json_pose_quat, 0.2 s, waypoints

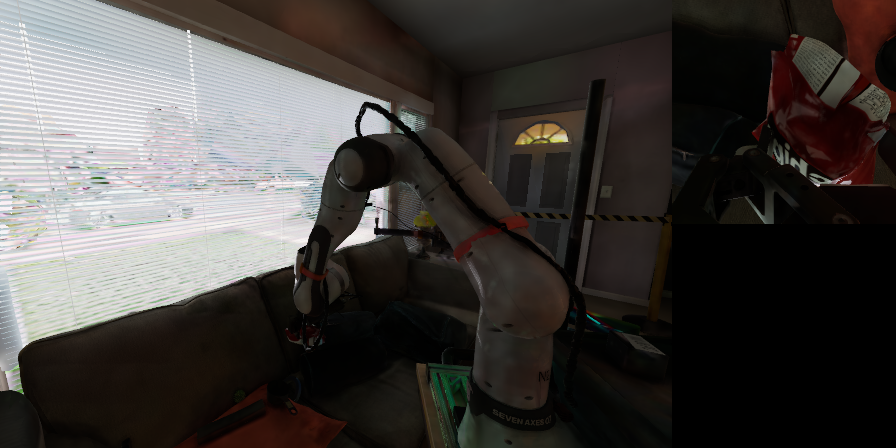R 468 -394 356, 10 -27 -96, 70 70 -12, 78. Camera 231 461 894, 15 -97 -17, -99 -15 -1
{"arm": {"position": [0.468, -0.394, 0.356], "rotation": [0.101, 0.372, 0.916, -0.108], "gripper": 0.078}}

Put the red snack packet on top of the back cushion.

{"arm": {"position": [0.531, -0.408, 0.401], "rotation": [0.168, 0.274, 0.935, -0.151]}}
